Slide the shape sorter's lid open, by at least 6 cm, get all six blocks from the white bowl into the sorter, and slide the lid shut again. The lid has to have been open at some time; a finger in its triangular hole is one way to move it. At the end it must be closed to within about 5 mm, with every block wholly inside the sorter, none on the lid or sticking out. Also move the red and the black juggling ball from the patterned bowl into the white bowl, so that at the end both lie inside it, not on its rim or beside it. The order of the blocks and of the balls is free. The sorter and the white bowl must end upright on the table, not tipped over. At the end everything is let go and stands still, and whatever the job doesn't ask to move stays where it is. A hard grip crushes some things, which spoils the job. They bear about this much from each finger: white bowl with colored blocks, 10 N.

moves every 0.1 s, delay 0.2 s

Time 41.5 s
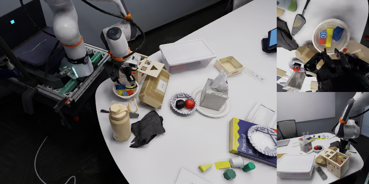C551 R486686414517598506454503589041e425529440

R499502498
hold
hold
hold
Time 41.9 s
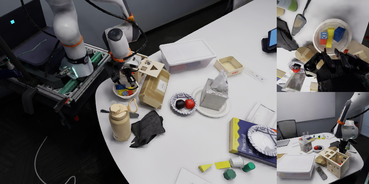C551 R487687413516599505453503588041e428529441

hold
hold
hold
hold
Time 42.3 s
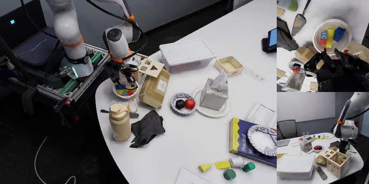C551 R486687413517598505453504588041e428529441

R502507500501500500493
R503514500501500500493
R504519501501500500495
R506523503
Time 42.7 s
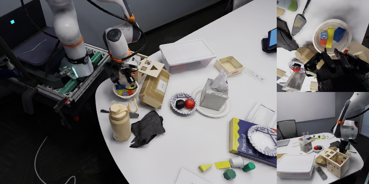C551 R486688412518598505454504589034e430530442

R506524504
R506522504
R505519504
R505516503
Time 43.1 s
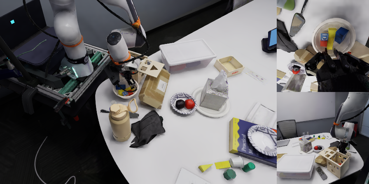C551 R487693413518598504454505588034e438533446

R504514503
R504513503
R504512503
R503508503503500500500
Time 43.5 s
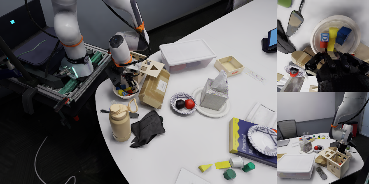C551 R488697413517599503453505588034e444536448

R502504503503500500500
R501502504503500499466
R501501504503500499466
R501501504503500499470
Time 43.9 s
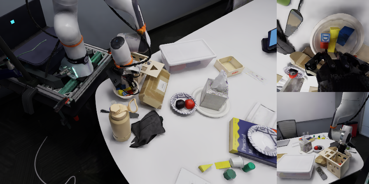C551 R488698412516599503453505588032e447537449

R501501504503500499473
R501501504503501499473
R501501504503500499473
R501501504503500499490
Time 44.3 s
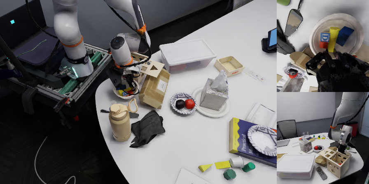C551 R488698412516599503453505588027e447537448

R501501504503500499490
R501501504503500499490
R501501504503500499490
R501501504503500499490
R501501504503500499490
R501501504503500499490
R501501504503500499490
R501500504503500499490
R501500504503500499490
R501500504503500499490
R501500504503500499490
R501491504503500499490
R501482504503500499490
R501468504503500499490
R498455505503501499490
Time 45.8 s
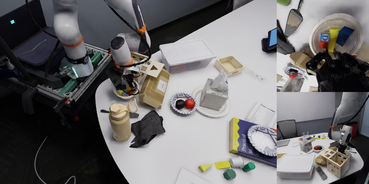C551 R489698412516599503452505588027e445536447

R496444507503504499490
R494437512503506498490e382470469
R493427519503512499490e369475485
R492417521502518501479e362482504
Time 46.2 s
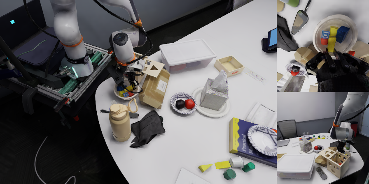C551 R490689411513599505452502588021e433532443

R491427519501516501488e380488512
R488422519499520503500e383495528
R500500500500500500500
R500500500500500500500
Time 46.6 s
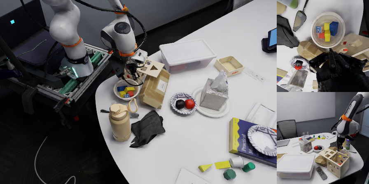C551 R493674416513599507462498592000e415527439

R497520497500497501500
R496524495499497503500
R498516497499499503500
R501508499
